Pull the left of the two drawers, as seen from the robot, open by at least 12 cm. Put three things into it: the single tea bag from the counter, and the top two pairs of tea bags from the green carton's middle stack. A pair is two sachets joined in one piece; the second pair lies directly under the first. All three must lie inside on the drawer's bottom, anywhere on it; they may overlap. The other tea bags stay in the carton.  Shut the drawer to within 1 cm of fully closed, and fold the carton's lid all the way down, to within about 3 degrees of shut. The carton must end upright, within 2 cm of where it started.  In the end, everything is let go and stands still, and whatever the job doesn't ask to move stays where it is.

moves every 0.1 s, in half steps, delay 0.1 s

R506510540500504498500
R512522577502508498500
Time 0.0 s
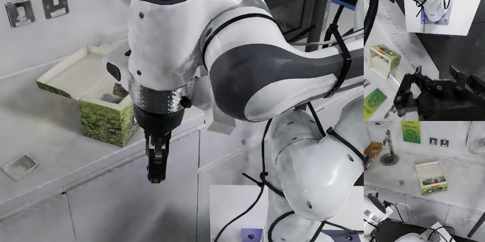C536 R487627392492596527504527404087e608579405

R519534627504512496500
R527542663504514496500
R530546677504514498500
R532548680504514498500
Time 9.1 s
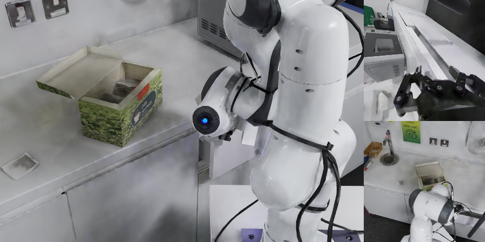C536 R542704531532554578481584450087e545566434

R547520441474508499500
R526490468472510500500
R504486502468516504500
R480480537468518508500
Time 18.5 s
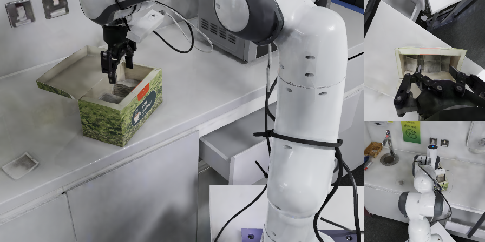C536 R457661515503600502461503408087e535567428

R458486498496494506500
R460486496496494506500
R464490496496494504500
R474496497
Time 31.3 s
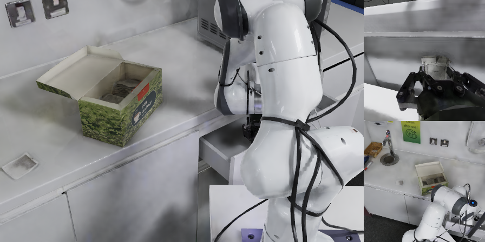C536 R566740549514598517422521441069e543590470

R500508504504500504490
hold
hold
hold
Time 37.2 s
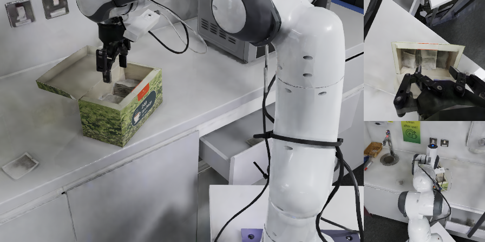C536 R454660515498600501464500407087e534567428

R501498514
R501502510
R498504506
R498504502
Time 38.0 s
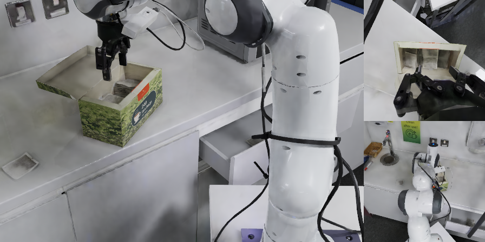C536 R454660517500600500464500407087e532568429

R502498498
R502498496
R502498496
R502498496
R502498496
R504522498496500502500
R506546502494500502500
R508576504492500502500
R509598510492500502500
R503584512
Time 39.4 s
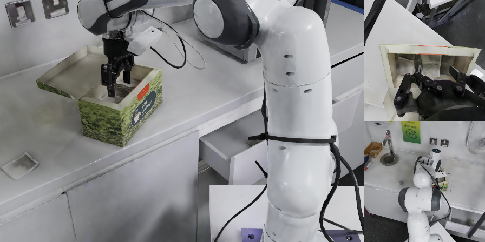C536 R455676516499600492464493407087e527571432

R496550508
R494546506
R494536504
R494534504
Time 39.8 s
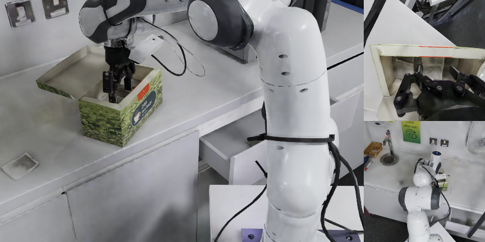C536 R455681517499600492464492407087e526572433

R496532504
R496532506
R496532506
R496534506
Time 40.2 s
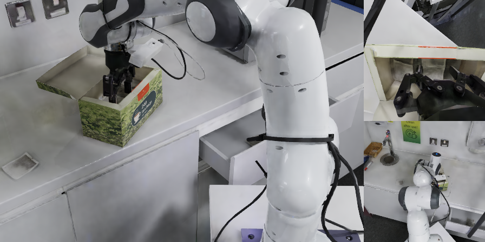C536 R455683517499600492464492407087e525573434

R496534504
R496528504
R496522504
R494518506
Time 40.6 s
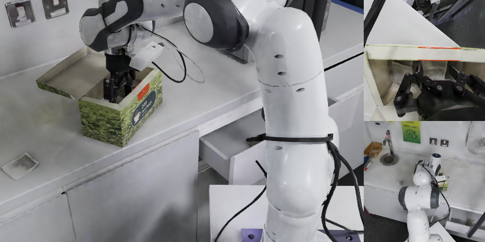C536 R455685516499600492464492407087e524573434

R494516506
R496514506
R498514504
R498510502
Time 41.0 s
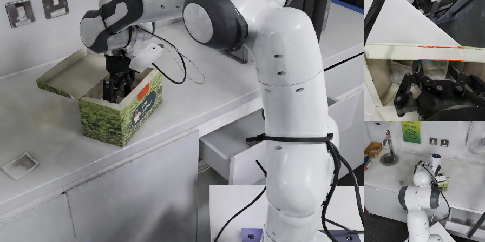C536 R455687517498600493464493407087e524573434

R498504500
hold
hold
hold
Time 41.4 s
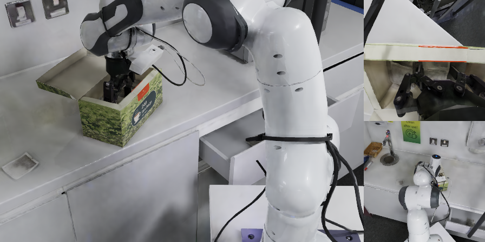C536 R455687517498600494464493407087e524573435

R500498500500500500460
R500498500500500500460
R502500500500500500460
R504504500500500498460
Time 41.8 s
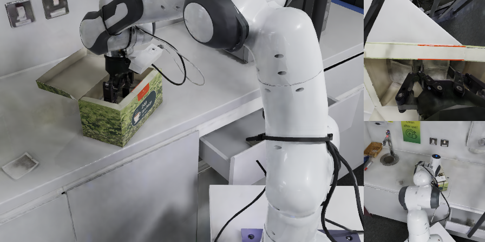C536 R454686517496600494464493407067e524573434

R506508498498500496460
R504506498498500496460
R504492498500500500460
R506478496500500502490
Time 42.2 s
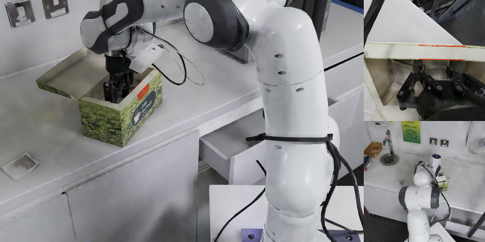C536 R454686518496600494464493407067e525572434

R506462496502500508490
R504446496505500514490
R504432496509500522490
R506424496510500528490
R508422492510500530490
R507420490510500530490
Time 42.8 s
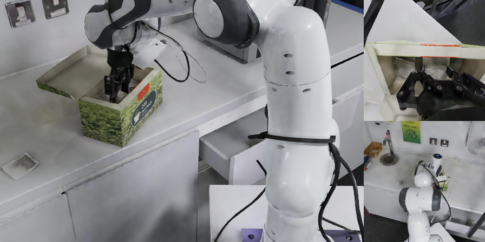C536 R454679519488599498465494407067e530570432

R496422492507500526490
R486426495505500520490
R486416497503500510490
R486408499500500502490
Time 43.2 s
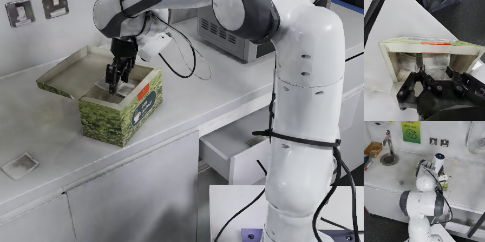C536 R453670519479598502465494407067e536567429

R494398496498500494490
R502392496495500486490
R506414498497502488490
R506442500497504490490
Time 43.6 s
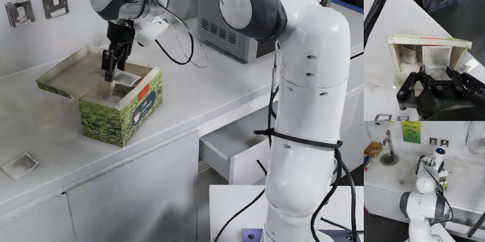C536 R452659518480598499467492406067e538566428

R508466502500504492490
R510480501500504492490
R510482503502504494490
R508482504502504494490
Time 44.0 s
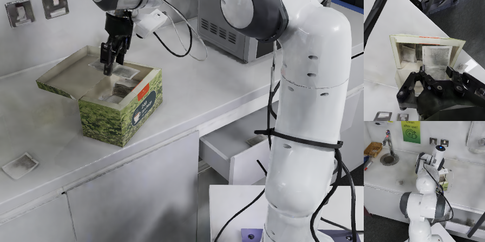C536 R452657518481598498466492406067e539566428

R506482504502504496490
R504486502
R502490500
R502496498
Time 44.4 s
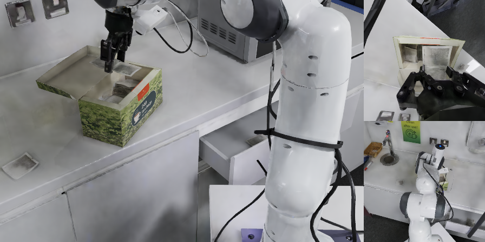C536 R452654519483599500465493407067e539566428

hold
hold
hold
hold
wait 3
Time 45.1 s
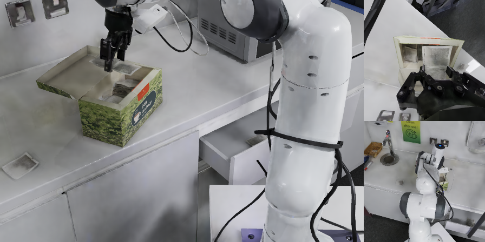C536 R452654518483599500464493407067e539566428

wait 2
R538502500500508496490
R576502502500514494490
R616500503500524492490
R642496502500528492490
R656494499500532492490
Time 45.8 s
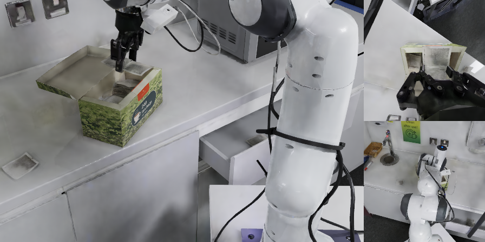C536 R466655520488599501456496410067e545564426

R660494497500532492490
R658496495500534492490
R656496495500534492490
R654498497502534492490
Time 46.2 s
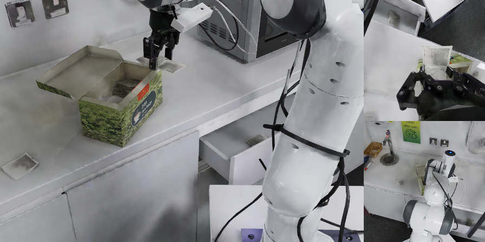C536 R490655522494600502441499419067e557563421

R652498499502534492490
R650506502501532490490
R646514504501530490490
R639534508503528490490
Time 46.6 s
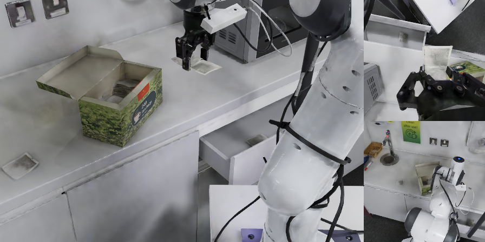C536 R514656522501600503428502430067e566563416

R631552511504524492490
R613576516506520492490
R597594523508514494490
R578610528510508493490
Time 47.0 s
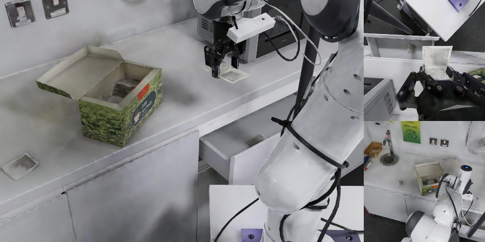C536 R533665523506600502422506438067e569563415

R566622532510506493490
R558630537508502494490
R556634541508500494490
R553632545506498494490
